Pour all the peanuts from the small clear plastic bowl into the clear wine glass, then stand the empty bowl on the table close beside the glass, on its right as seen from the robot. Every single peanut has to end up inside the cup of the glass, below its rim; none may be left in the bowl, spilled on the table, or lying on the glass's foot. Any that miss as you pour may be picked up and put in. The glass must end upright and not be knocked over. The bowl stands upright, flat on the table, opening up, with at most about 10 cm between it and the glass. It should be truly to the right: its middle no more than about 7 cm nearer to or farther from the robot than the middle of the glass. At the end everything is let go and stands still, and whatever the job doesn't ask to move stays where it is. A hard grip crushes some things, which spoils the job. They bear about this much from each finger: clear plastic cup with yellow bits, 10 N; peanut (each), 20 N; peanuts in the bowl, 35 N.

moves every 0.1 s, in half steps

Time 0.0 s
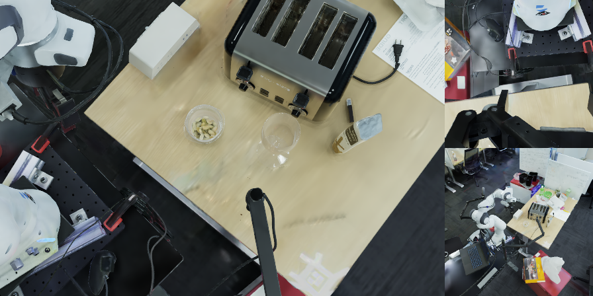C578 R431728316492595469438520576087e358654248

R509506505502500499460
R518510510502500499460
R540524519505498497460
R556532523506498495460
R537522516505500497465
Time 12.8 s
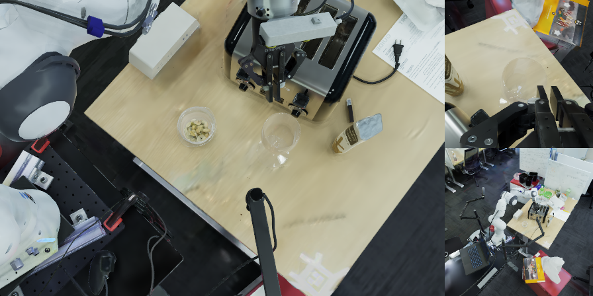C578 R528758332507571430405483472011e434660315

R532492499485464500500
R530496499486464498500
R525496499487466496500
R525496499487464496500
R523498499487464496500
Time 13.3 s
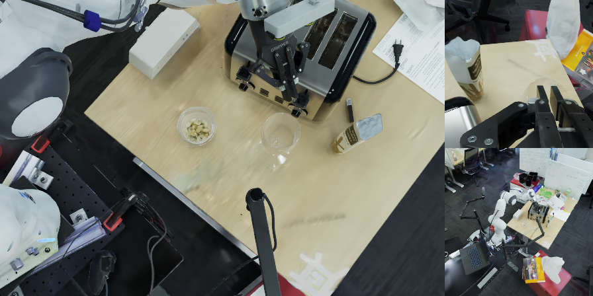C578 R536757332533561428419479446011e431659315

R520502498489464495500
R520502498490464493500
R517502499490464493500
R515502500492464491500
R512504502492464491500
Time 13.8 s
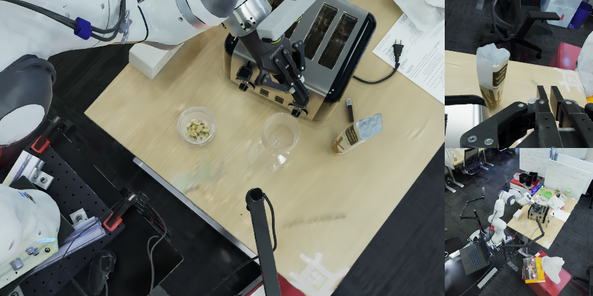C578 R542758332559551438439477424011e427655311

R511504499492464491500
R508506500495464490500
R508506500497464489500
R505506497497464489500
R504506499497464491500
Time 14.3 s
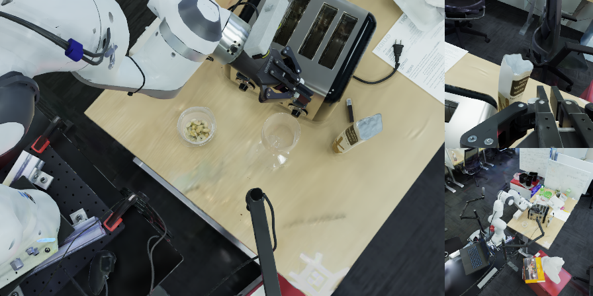C578 R545759333581542459466477409011e424651306

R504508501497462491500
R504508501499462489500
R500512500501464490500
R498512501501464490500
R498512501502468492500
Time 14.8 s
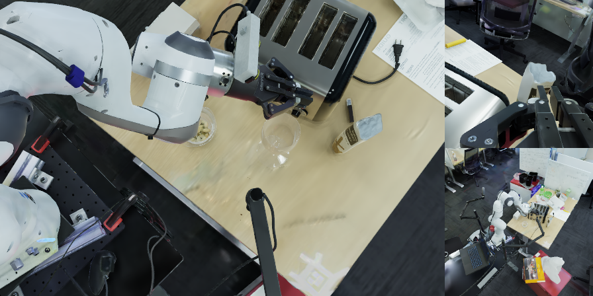C578 R546762334594533488495477403011e424649302

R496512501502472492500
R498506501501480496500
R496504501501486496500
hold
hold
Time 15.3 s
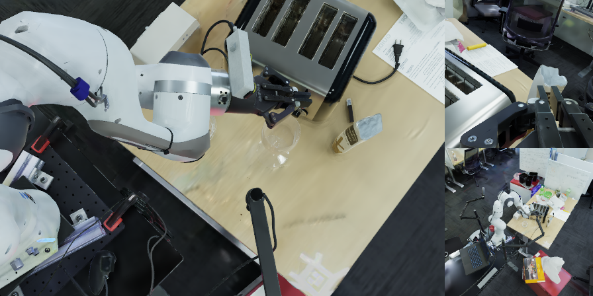C578 R546764334595530501508478403011e425649301

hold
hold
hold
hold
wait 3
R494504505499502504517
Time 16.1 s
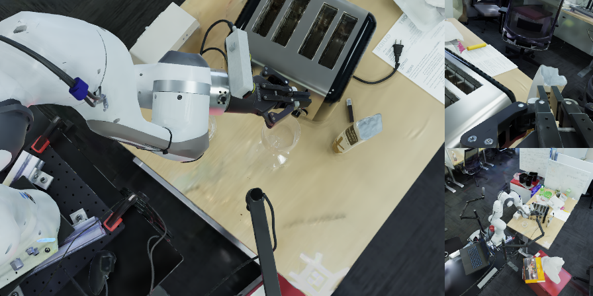C578 R545764334595530501508478403012e424649301

R487506509498502508517
R473510519495504517513
R466514521490506524500
R459518525489506530500
R453524523488506534500
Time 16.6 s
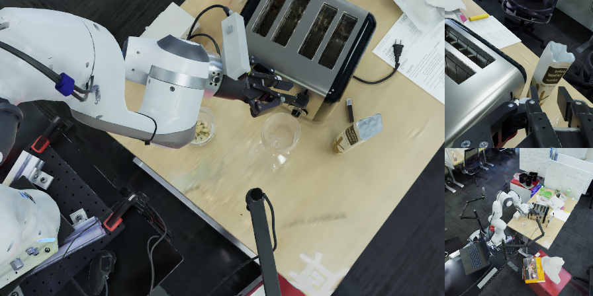C578 R536768338587548494509472404027e422648300

R451530516489506536500
R454532513491506537500
R456540507491502537500
R453546502490500539500
R453550498491500537500
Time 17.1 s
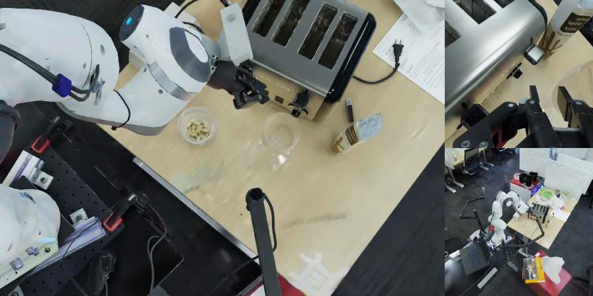C578 R523778341566574486517468407027e421647300

R450550499491498535500
R466534502495498522500
R461530503497496522500
R451534502496494526500
R449534501498496527500
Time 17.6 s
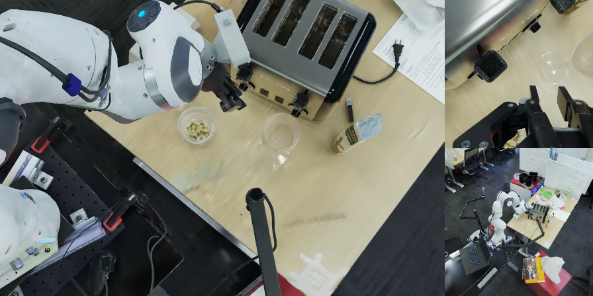C578 R511788341547587484528469409027e422648300

R452526506497494522500
R444526506497492524500
R440524505497494524500
R443520508497494522500
R441520509497492522500
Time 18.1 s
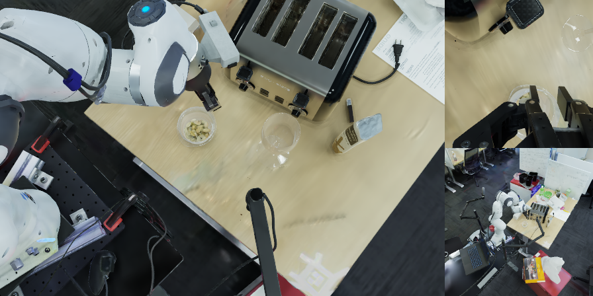C578 R496795342529594484540473412027e421648300

R439522508499492523500
R465510506500496515500
R476508503499498510500
R474512504499496510500
R470514508499496510500
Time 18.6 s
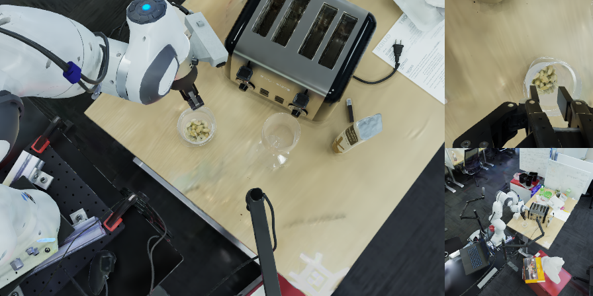C578 R486799343517597484547477415027e421648300

R479510506500498508500
R486508504500498506500
R488506505500498506500
R491508503
R491508503499498504500
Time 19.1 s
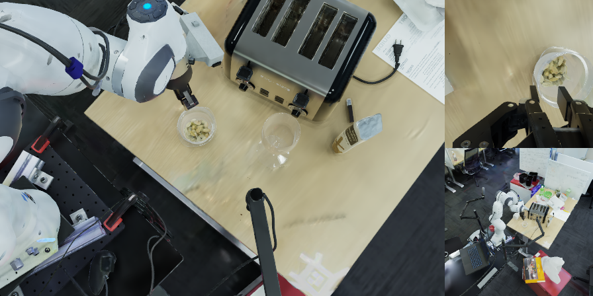C578 R482800344513598483549479416027e421648301

R491510503
R491510503501498504500
R495506503
R499502504
hold
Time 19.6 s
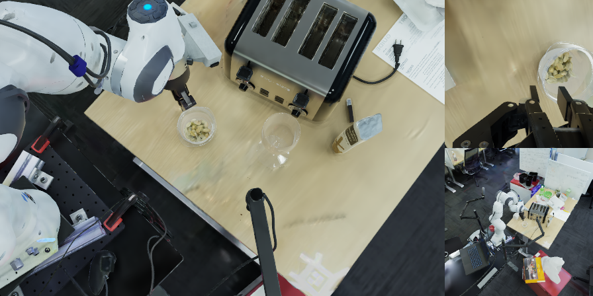C578 R480802344511598483551480416027e422648302

hold
hold
hold
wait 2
R502508499
R504516499
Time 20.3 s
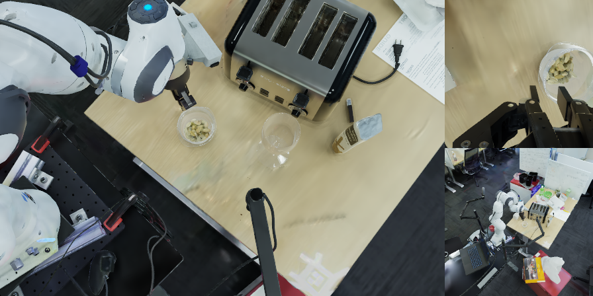C578 R480803344511598483551480416027e423649302

R509532497
R512540495
R510542495498502499500
R507534496
R505526497
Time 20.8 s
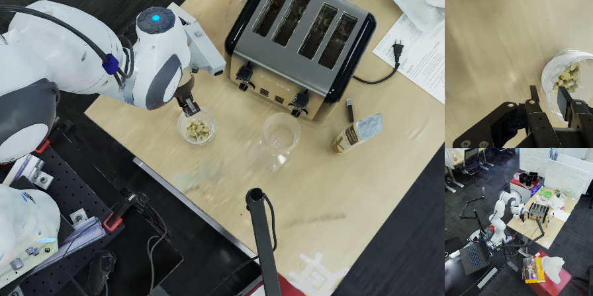C578 R482812343510598483550480416027e430654307

R505520497
R505518497
R505514497
R503514497
R503514497
